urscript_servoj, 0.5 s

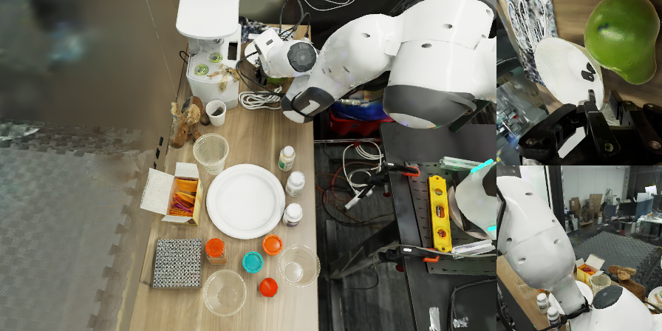R joints -2 66 -35 -103 10 195 -19, 592 -459 54, 31 -61 -73, 15 79 -60, 19. Camera 571 318 854, 3 -45 -89, -100 -7 0
servoj([-0.0325, 1.1479, -0.6102, -1.8055, 0.1762, 3.4017, -0.3348])
rq_move(196)

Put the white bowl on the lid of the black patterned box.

servoj([-0.0513, 1.1379, -0.5957, -1.7993, 0.1563, 3.3846, -0.3367])
rq_move(255)
